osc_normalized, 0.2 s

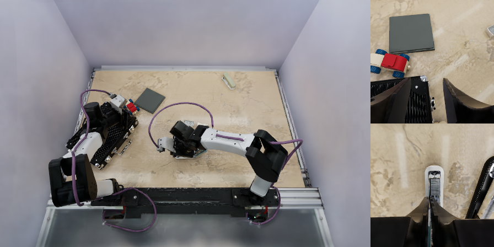R 184 9 54, 2 40 -92, 100 1 3, 1. L 356 261 131, 73 -56 -39, -61 -79 1, 49. Camera -135 4 957, 47 0 -88, 0 -100 0

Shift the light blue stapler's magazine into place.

[-0.001, -0.001, -0.007, 0.000, 0.000, 0.000, 1.00, 0.000, 0.000, 0.000, 0.000, 0.000, 0.000, -0.13]
